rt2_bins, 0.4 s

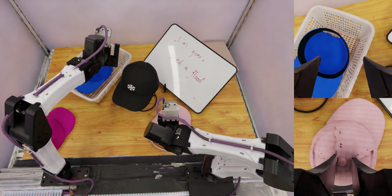R 181 -138 99, 73 -5 -68, -2 -100 5, 26. L 496 137 216, 87 -6 -49, -14 -98 -13, 84. Camera -84 -48 847, 49 0 -87, -3 -100 -1

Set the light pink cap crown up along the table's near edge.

0 128 128 128 128 128 129 255 128 128 128 128 128 128 2
